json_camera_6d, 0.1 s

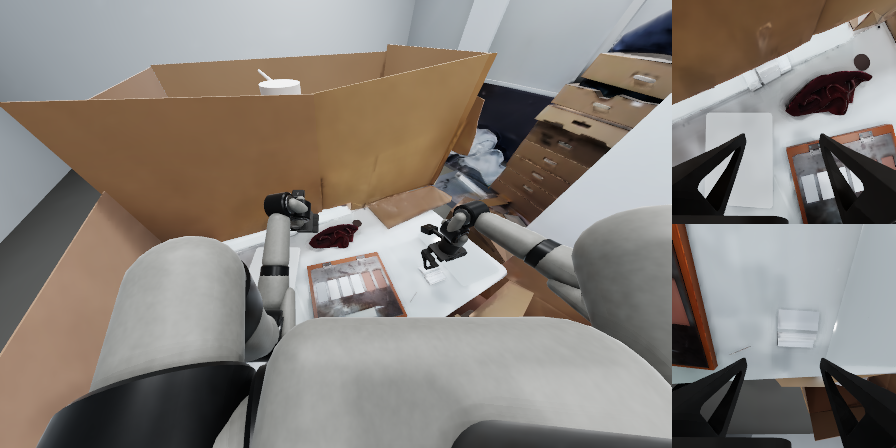R 364 140 680, 0 69 72, 93 -27 26, 89. L -127 12 700, 0 25 97, 100 0 0, 89. Base. Camera 693, -1 -69 -72
{"right": {"position": [0.364, 0.140, 0.680], "rotation": [-0.368, -0.674, 0.640, 0.930, -0.265, 0.256], "gripper": 0.089}, "left": {"position": [-0.127, 0.012, 0.700], "rotation": [-0.002, -0.968, 0.252, 1.000, -0.002, -0.001], "gripper": 0.089}, "base": [0.000, 0.000, 0.000]}

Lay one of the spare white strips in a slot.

{"right": {"position": [0.363, 0.140, 0.680], "rotation": [-0.369, -0.674, 0.640, 0.929, -0.265, 0.257], "gripper": 0.090}, "left": {"position": [-0.127, 0.012, 0.700], "rotation": [-0.002, -0.968, 0.250, 1.000, -0.002, -0.001], "gripper": 0.089}, "base": [0.002, -0.001, -0.019]}
